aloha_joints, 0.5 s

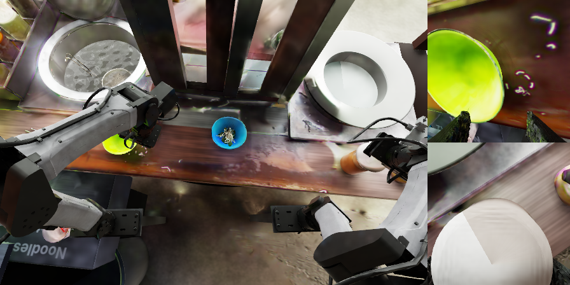R joints -50 60 50 -54 -2 -8, 165 -494 155, 32 -31 -89, -67 -75 2, 74. L joints -35 96 68 -70 -21 -20, 248 213 97, 10 38 -92, -28 -88 -39, 45. Camera 7 -2 730, 33 -3 -94, -2 -100 2
[-0.611, 1.675, 1.180, -1.218, -0.375, -0.346, 0.48, -0.873, 1.041, 0.871, -0.934, -0.043, -0.147, 0.79]

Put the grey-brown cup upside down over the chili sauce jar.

[-0.611, 1.675, 1.180, -1.217, -0.373, -0.346, 0.49, -0.869, 1.031, 0.871, -0.933, -0.057, -0.144, 0.35]
